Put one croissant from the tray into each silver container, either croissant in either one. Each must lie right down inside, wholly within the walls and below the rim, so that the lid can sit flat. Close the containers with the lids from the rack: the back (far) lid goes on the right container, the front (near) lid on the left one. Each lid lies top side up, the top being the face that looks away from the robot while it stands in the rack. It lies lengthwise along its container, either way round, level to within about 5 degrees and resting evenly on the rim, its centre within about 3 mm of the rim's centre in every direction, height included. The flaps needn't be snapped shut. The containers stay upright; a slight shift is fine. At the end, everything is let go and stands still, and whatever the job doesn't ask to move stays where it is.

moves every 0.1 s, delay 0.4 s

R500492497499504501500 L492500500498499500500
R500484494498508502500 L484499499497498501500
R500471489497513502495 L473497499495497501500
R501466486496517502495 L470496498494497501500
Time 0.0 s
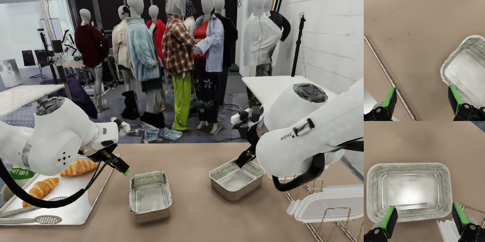C524 R551609408482584551580483557081e597502280 L440613409517587547582513445080e391503287

R501478491497511501500 L479498499496498501500
R502481491497511501500 L480498499496498501500
R504480491496516503500 L474498497494497502500
R506473485495519502495 L462496498492496502500
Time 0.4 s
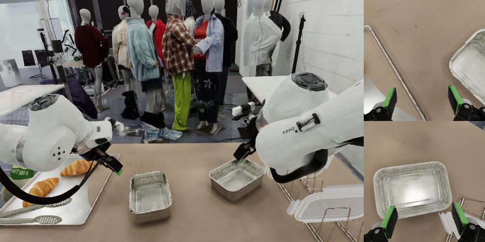C524 R551599404487586550590488542076e596503272 L430613408514590542584511448080e390503285

R508476482495518502495 L463494499493496502500
R512486484495518503493 L467498498493496501500
R512488486495518504500 L466498499493496502500
R513490484495518503494 L465497498493497502500
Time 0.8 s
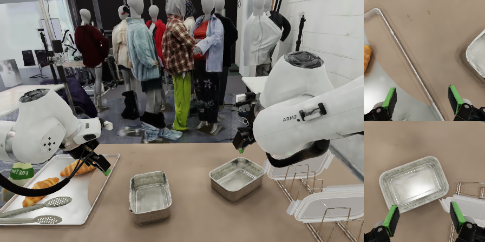C524 R552590400495588547597493523075e594506263 L419612407511593535587508451080e388503283

R514493483496518503500 L465496499493497502500
R515496483496518503495 L465497498493496502500
R516497483496518503500 L465497499493496502500
R516497483495518503495 L466497499493496502500
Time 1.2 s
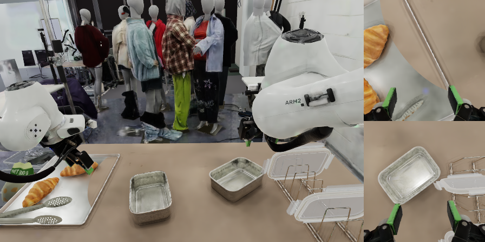C524 R557585394502591541600499497068e591509254 L405612406507596526589505455080e386503282

R516496483495518503500 L465498499493496502500
R516496483495518504494 L464498499493496502500
R516497483496518503500 L465497499493497502500
R516497483496518503495 L465497500493497502500
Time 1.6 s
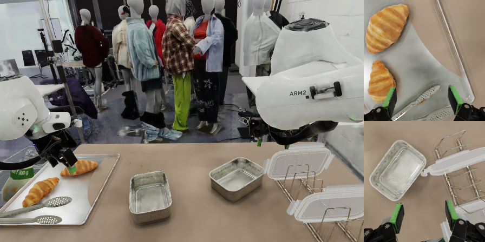C524 R564584387508594534596502471062e589512249 L390611405504599516592502461080e386503283

R516497483495518503500 L465497499493496502500
R516496483495518504495 L472498500494497501500
R516496483495518504500 L478498500495498501500
R515496483496517503495 L490498500
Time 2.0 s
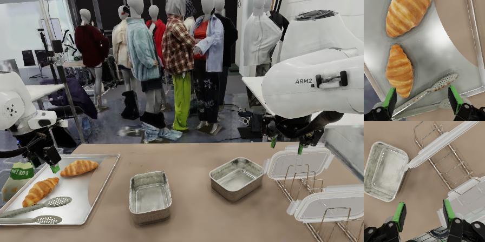C524 R571583380511596525584504446056e586514246 L376610403501600506594501466080e386503287

R515497483496518503500 L497499500
R515497483496518504495
R516497483495518504500
R516496483495518504495
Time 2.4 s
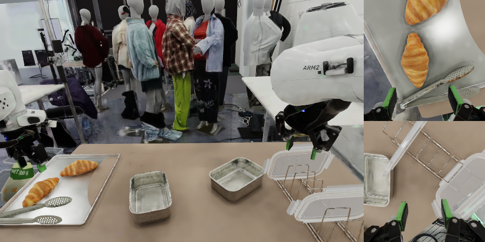C524 R578582374512598515567503426051e582515244 L367610403500600499595500470080e386503291

R515496483495518503500
R516496483496517504495
R514496484496516503500
R509498490498510502500
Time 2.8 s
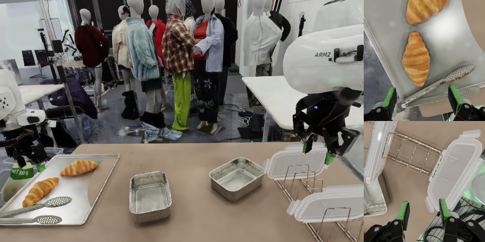C524 R585581367509599505544500410045e579517243 L367610403500600499595500469080e386503292

R506498492498508502500
R506499491498509502500
R508498491498509502500
R506498494499507501500
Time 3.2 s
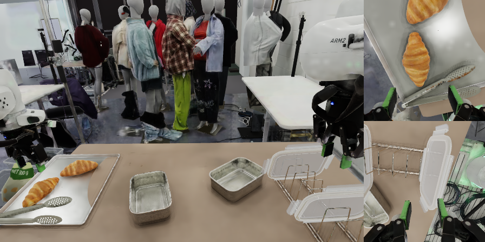C524 R591580361506600498524497403040e576517243 L367610403500600499595500469080e386503292

R503498495499505501500
R504499495499505501500
R504499494499505502500
R505498494498506502500
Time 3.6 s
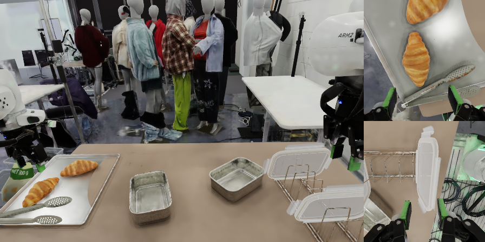C524 R594580359504600495512494401040e575518243 L367610403500600499595500469080e386503292

R503498495499505501500
R501499498
hold
hold
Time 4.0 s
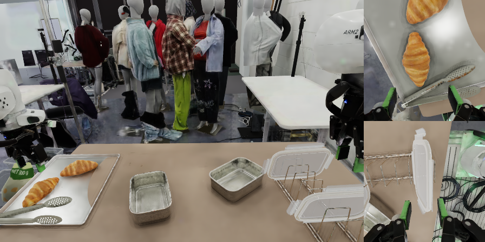C524 R596579356501600493505493400040e574518244 L367610403500600499595500469080e386503292

hold
R500503498503500500500 L499507501
R499506496507500500500 L497514503500498500500
R499512493512499501500 L495524506500497500500
R499515491515499501500 L494529507501497500500
R500516491516499501500 L496531506501497500500
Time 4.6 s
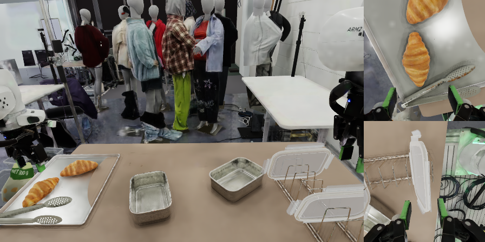C524 R596579356501600493503493400040e573520241 L367610403500600499595500469080e386503293

R499515492516499501500 L496531505
R499518495513500501500 L497531504500498499500
R499522498511500501500 L499531503
R500520503506500500500 L500527502
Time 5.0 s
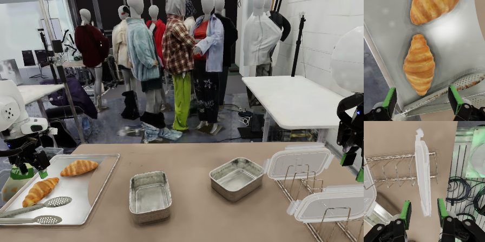C524 R596584353500599512503512401040e572532229 L365621404499600500596501474080e386504299

R499515504 L500522502
R499508504 L500513502
R499505503 L500509501
R500502502500499501460 L500503501501501500460
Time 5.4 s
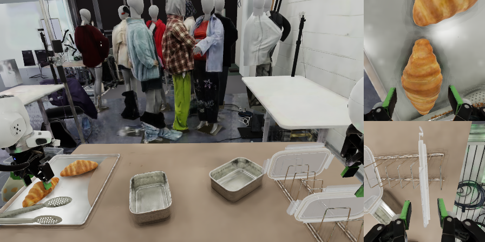C524 R596592352499596528503528404040e572545218 L364633405500600499597500475080e387505306

R499501501500499500460e496498503 L500502501500501500460
R499500501500500500462e496498503 L499501501500500500460
R500500501500500500471 L499501501500500500460
R500499500500500500480 L499501501500500500460
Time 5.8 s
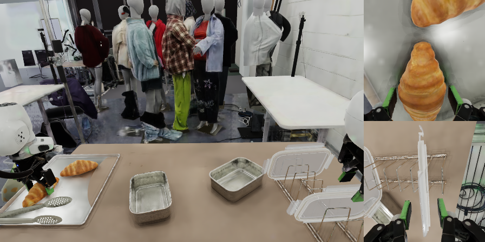C524 R596594353499596527503528404038e572546218 L364637405500600500597500475078e387505309

R500499500500500500490 L499501501500500500460
R500500500500500501494 L499501501500500500460
R500500500500500501494
R500500500500500500494
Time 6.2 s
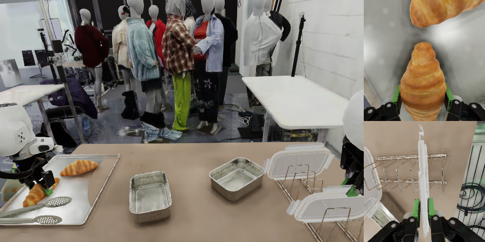C524 R596594353499596528504528404006e571546218 L364637405500600500597500475062e387506310

hold
hold
hold
hold
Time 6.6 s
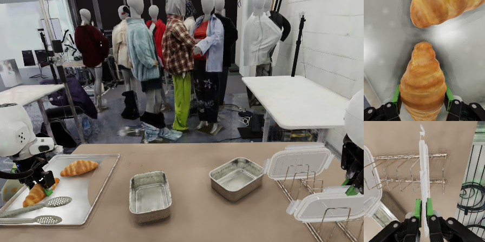C524 R596594353498596528503528404006e571546218 L364637405499600499597500475062e387506310

R500487498 L500487500
R500474497 L500474500
R500455493 L501453498
R501447491 L501443497
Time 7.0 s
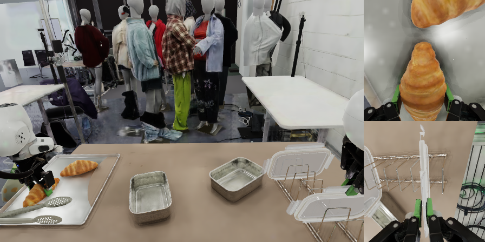C524 R596594353499596528504528404006e571546218 L364637405500600500597500475062e387505308

R494448494500496501494 L513447496499498500490
R487454498500493502494 L524457494499496500490
R476476505502488504494 L534477493499495501490
R468492509503485505494 L533487493500495501490
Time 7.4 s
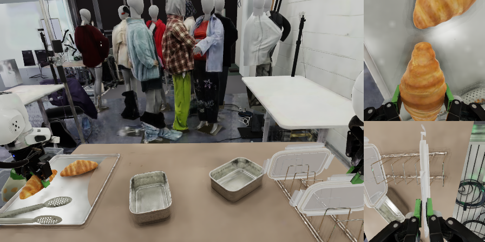C524 R596579351499596528504528404006e571545219 L364621406500600500597500474062e387504301

R466505511504484506494 L533496492500495501490
R467504512504484505494 L534497492500494501490
R467502513504484505494 L535497492500494500490
R467502513504484505494 L535497493500495500490
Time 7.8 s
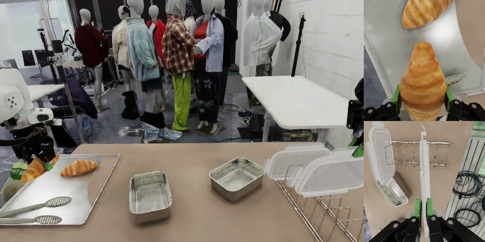C524 R587567352490595530517531407006e576541220 L376609404500600500598499481062e387503292

R466503513504484505494 L534497492500495500490
R466503512504484505494 L535497492500494501490
R466502512504484505494 L535497492500494500490
R467503513504484505494 L535497493500494500490
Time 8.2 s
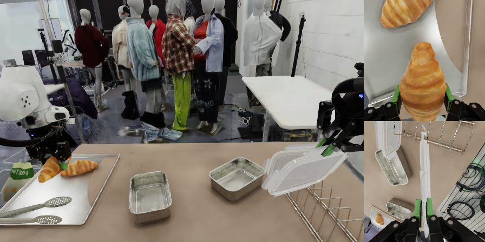C524 R573568356476592531536538415006e585538220 L390608402500600500599499488062e388503289

R467503513504484505494 L534497492500495500490
R466502512504484505494 L534497492499495501490
R466501512503484505494 L534497492499494500490
R466501512503484506494 L534497494500494500490
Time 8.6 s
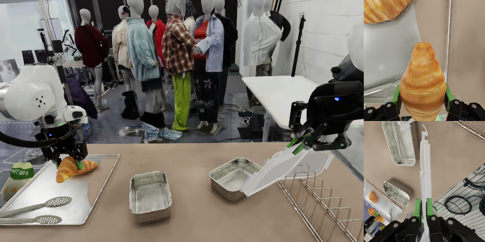C524 R559569361463588528552545428006e594531224 L405607400501600500600499496062e389503288

R467501513504484506494 L535497494500495500490
R467501512504484506494 L535497494500495501490
R466501511504484505494 L534497494500494501490
R466501512504484505494 L534497494500494501490
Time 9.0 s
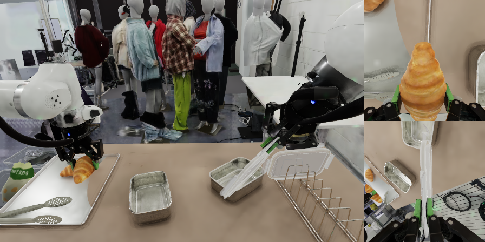C524 R545570365451584522564552444006e601523232 L419607398501600500600499504062e391503288

R472501511503488504494 L535497493500494500490
R479500508502490504494 L535497494500495500490
R490499503501495502494 L534497494499495500490
R496499501 L534498494499495501490
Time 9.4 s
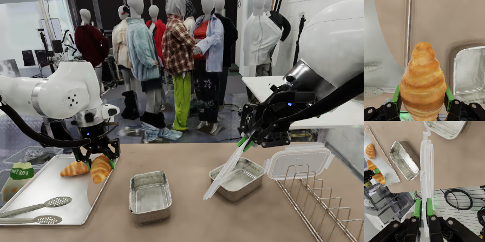C524 R531571369441579514571560463006e605515244 L434606396500600500599500511062e393503289

L534499494500496501490
L532500494500497501490
L519500496
L514501498
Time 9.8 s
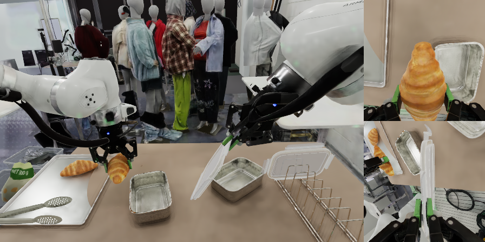C524 R526572371437577510572562470006e606510251 L449605394501600499598500518062e396503292

L513502498
L517502497
L514501498
L507500499
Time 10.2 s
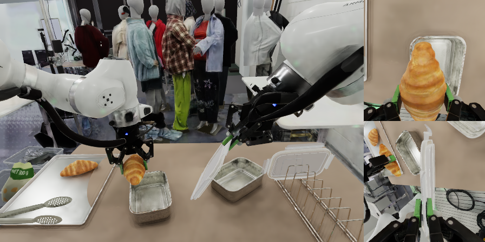C524 R526571371437577510572562470006e606511251 L458606393500600499598500521062e399503295

L506500499
L506500499
L507500499
L506500499
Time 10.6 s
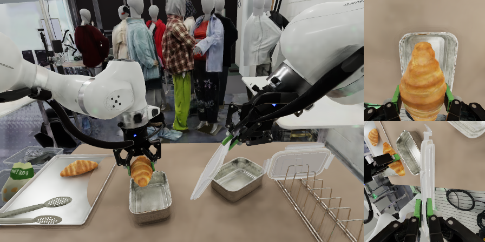C524 R526571371438577510572562470006e606511251 L464607392500600499598500521062e400504298

L506501498
L505500499
L502500500
hold
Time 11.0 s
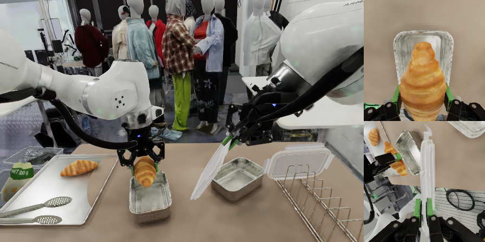C524 R526571371438577510572562470006e606511251 L467607391500600499598500521062e401504299

hold
hold
hold
hold
